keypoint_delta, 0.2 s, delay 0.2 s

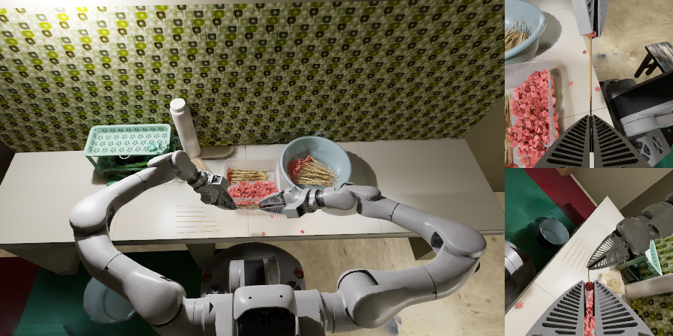R 46 1060 504, -80 58 18, -33 -67 66, 12. L -72 1133 529, 55 82 -13, -21 -1 -98, 2. Camera 1293, 1 84 54, 100 -1 0

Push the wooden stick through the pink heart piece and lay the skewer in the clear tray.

R501501500507514487492484515 L502499499501500504499500495
